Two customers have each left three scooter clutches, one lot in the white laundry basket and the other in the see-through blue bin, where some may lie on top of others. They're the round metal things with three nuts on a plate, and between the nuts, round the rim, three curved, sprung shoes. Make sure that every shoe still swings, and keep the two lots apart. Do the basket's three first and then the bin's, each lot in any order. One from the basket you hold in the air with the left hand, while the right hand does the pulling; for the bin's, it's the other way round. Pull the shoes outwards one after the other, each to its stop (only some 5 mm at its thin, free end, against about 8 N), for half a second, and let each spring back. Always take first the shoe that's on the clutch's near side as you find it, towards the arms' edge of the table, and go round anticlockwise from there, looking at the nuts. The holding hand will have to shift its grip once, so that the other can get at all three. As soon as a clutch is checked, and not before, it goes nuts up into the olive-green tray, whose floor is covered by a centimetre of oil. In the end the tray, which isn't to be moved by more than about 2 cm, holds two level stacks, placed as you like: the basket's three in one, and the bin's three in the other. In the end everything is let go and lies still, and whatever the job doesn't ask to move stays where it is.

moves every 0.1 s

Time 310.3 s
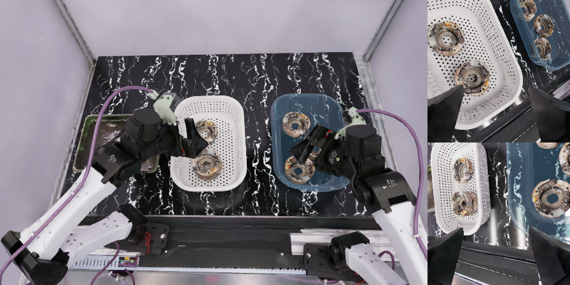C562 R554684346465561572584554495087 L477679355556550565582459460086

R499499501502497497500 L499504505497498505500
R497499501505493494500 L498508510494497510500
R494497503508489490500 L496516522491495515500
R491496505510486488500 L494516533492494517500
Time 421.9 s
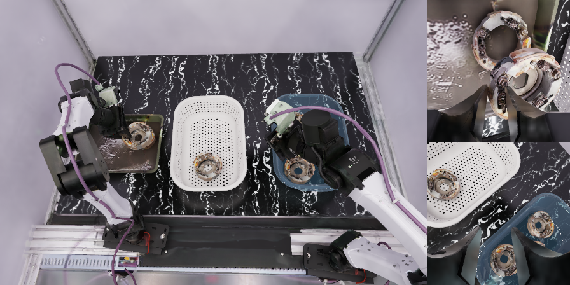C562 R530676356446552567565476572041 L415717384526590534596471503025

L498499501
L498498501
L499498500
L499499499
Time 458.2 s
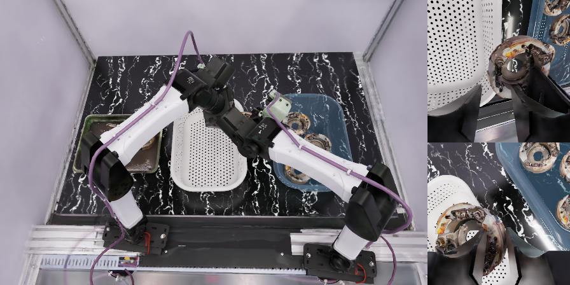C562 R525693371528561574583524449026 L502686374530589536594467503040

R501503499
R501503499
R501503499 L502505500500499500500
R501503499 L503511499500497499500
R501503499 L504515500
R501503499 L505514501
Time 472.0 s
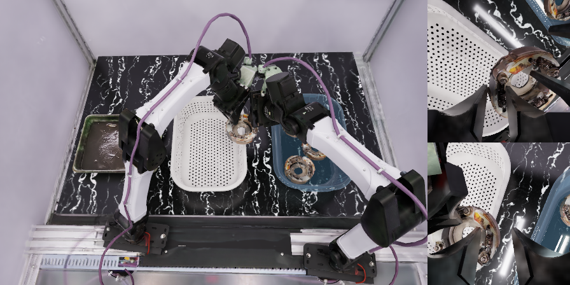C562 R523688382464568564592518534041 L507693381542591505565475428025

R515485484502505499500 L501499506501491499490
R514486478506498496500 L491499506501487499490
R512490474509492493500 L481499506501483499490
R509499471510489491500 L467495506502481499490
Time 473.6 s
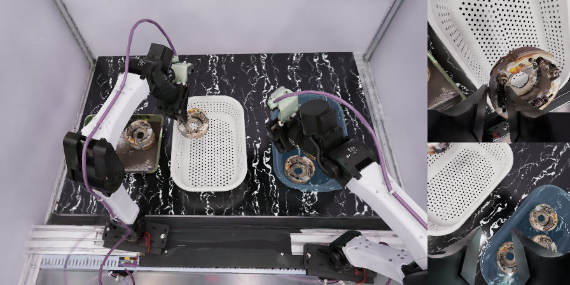C562 R532674360452554569574484565041 L466693383535591523590475463025

R495509488505492496500 L461509502501493499490
R494508491504494497500 L469507503501494498490
R494507494503495498500 L470508505502494498490
R493508496502495499500 L472511505503495497490
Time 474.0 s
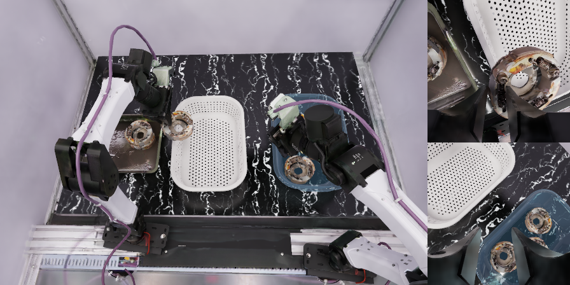C562 R532673357449552568568477569041 L454696383531592526593477471025

R493510496502495499500 L467515505503494497490
R493511496501497499500 L473512504502496497490
R494509498 L472512506503495497490
R494509500 L472512507503496497490
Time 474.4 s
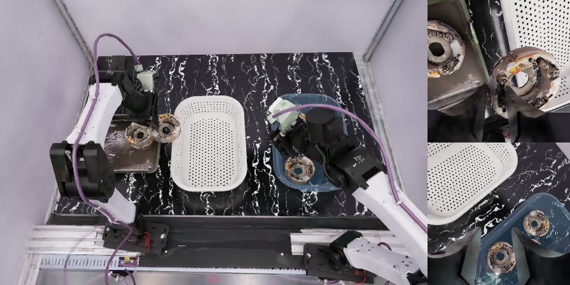C562 R532673356447552567564474572041 L443700383529591528595477478025

R494509500 L468516505503495496490
R494510500499501502500 L474513504502496497490
R493510500498502503500 L472514504502495497490
R494508500498502502500 L473513505502495497490
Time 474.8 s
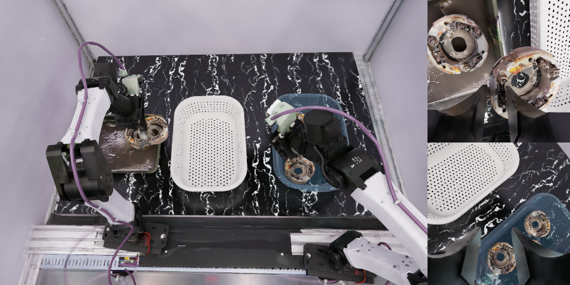C562 R531675356446553566563474573041 L432705384527591531596477485025

R496503501499502502500 L470515504502494497490
R498501502499502502500 L473514503501494497490
R501502503 L477512503501494497490
R501503502 L484510503500495497490
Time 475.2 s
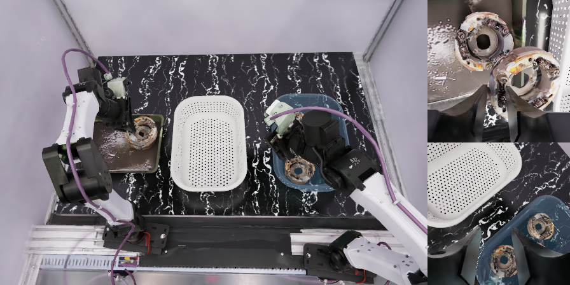C562 R530675356445551566564475573041 L422707384523591535597478492025

R502504501 L486509503499495496490
R502504501 L489509502499495496490
R502503501 L491510502499495496490
R501502501 L493510503499496495490
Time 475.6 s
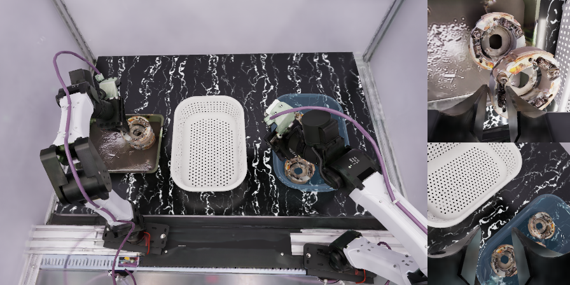C562 R530675356445552566565476572041 L417707384521590538598478497025

L498510502498497495490
L498509502498497495490
L497509502498496495490
L496509503498495495490
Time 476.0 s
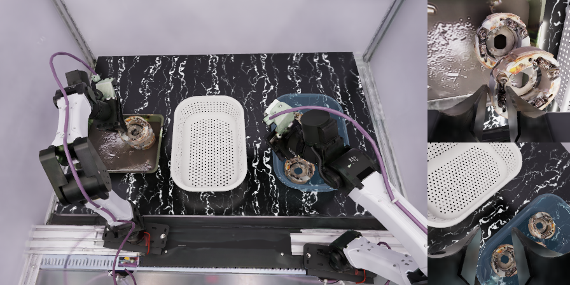C562 R530676356445552566565476573041 L415707384520590539598478500025

L496510503498495496490
L499510503498496496490
L502510503498497495490
L502510502497497495490
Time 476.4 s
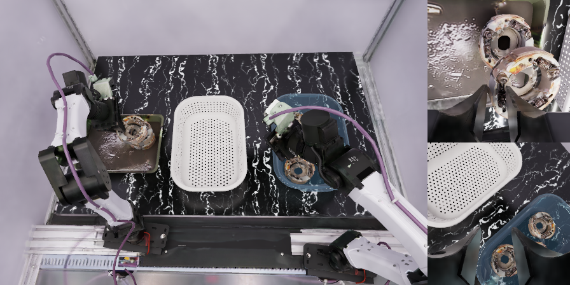C562 R530676356445552566565476573041 L413707384519590540598478501025

L502510502497497495490
L503510502497497495490
L503509502497498495490
L503507501498498496490
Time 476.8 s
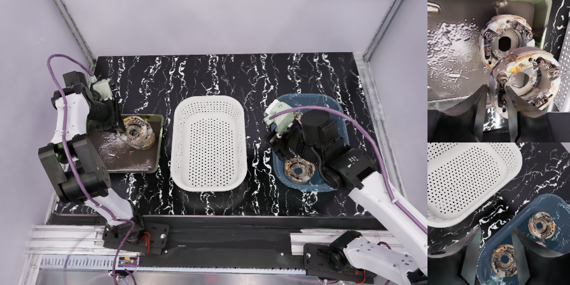C562 R530676356445552566565476573041 L413709385521590538597476503025

L503503500
L502500500
L502499500
hold
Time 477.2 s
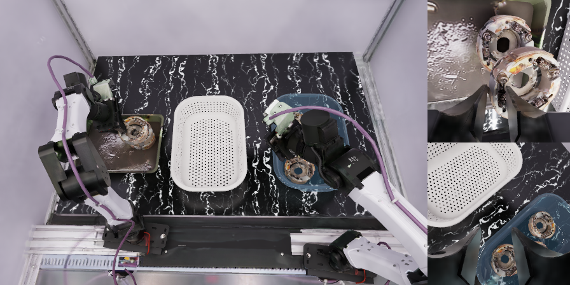C562 R530676356446552566565476573041 L414710385522590538596474505025

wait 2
L500501505
L499503511501501500490
L499508518
L497510523
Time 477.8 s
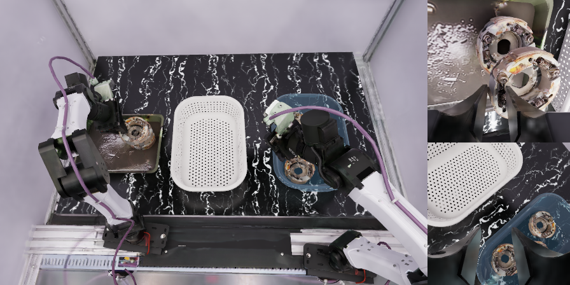C562 R530676356446553565564476573041 L414713386523590536596473505025

L497508525503501501490
L497501523505501502490
L498497521506501502490
L499496518506501502490
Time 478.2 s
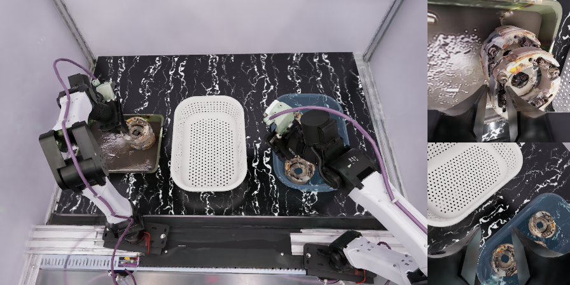C562 R530676356446553565564476573041 L413717389523590537596473506025

L499499515505501502490
L500502513504501501490
L501503510503501501490
L502505508
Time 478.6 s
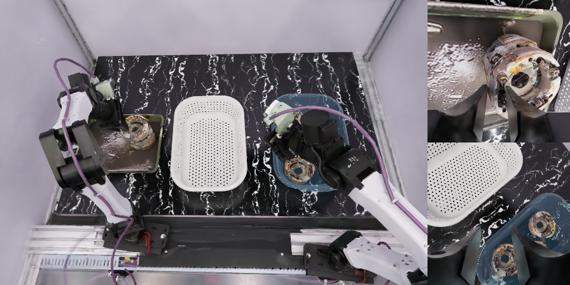C562 R530676356446553565564476573041 L412717392522589539596474505025

L503507505
L504507503
L504506502
L504504502
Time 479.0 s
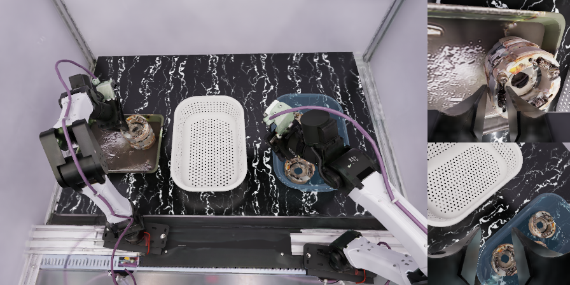C562 R530676356446553565564476573041 L412719392522589540596474505025

L503502503
L503501502
L504502502
L503501502
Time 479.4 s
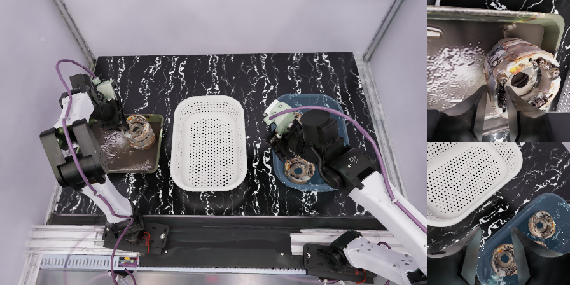C562 R530676356446552566564476573041 L412719393522589540596474504025

L502501501
hold
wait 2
R505503502497505499500 L500504500
R510506504494509498500 L500507501
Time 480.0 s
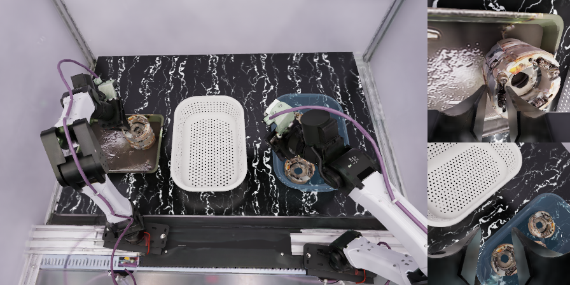C562 R530675356446553566565476572041 L413720393522589540596474504025

R521515509490515496500 L499511498498500501490
R531525513485519496500 L498512496497500501490
R528526510487516496500 L498510496497500501490
R530528510487515497495 L497509496497500502490
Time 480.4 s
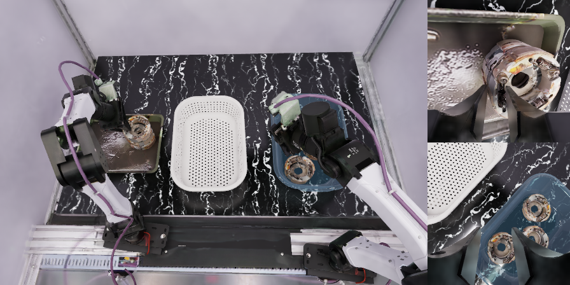C562 R538680360459561568574479564041 L413720393523589540596473504025

R530527509488513497495 L497509496497500502490
R535530513488514497500 L497509495497500502490
R527525510490511498500 L497509495497500502490
R525526508490510499500 L497509495497500502516
